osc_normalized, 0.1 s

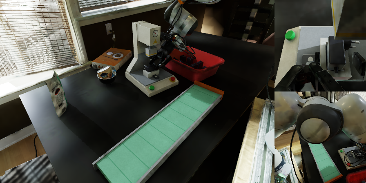R 640 -221 102, 25 72 -65, 94 -33 0, 59. Camera 191 502 535, 51 -63 -59, -80 -60 -4

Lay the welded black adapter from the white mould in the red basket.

[-0.003, 0.001, 0.001, -0.001, 0.009, -0.002, 0.59]
